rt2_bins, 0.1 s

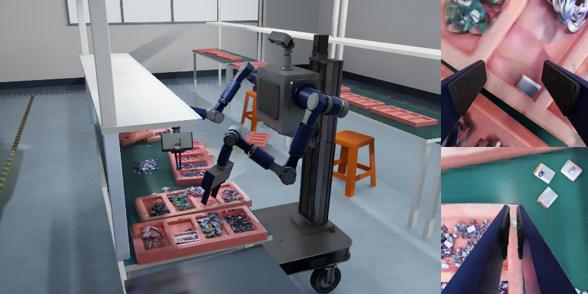R 517 -98 87, 6 40 -92, 99 -14 0, 7. L 462 209 59, 21 -28 -94, -79 -61 1, 66. Camera 940 1678 857, -32 -88 -34, -94 34 0

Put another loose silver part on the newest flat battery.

0 133 127 128 128 128 116 255 128 128 128 128 128 128 61
